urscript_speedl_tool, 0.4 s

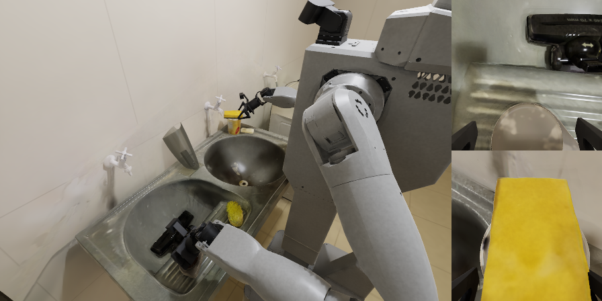R 83 622 1257, -77 63 2, 3 1 100, 81. L -150 736 428, -49 83 28, 49 0 87, 81. Camera 753, 0 58 81, 100 0 0

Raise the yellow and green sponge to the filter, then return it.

speedl(in_tool([0.001, 0.002, 0.001, -0.02, 0.01, 0.00]), a=5) # right
rq_move(81) # right
speedl(in_tool([0.003, -0.003, 0.000, -0.01, 0.01, 0.00]), a=5) # left
rq_move(82) # left
